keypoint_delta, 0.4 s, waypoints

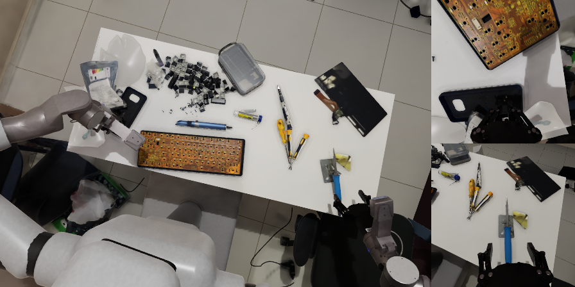R 394 913 -76, -12 74 67, 99 0 17, 69. L -339 1000 160, -1 100 -1, -59 -1 -81, 10. Camera 1024, -1 100 9, 100 1 0

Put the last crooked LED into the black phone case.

R499500500497501500506499501 L550473493491500505509500501
